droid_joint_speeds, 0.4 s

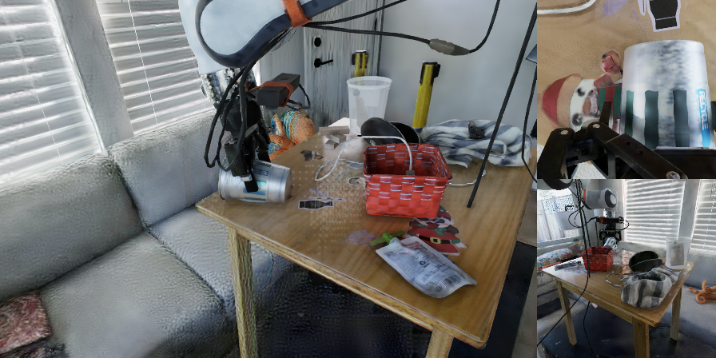R joints 18 35 11 -75 -8 98 -6, 607 277 40, -18 -12 -98, -59 81 1, 88. Camera 143 596 346, 71 -52 -48, -62 -78 -7

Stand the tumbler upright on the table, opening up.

[0.00, 0.00, 0.00, -0.02, 0.00, 0.02, 0.00, 0.00]
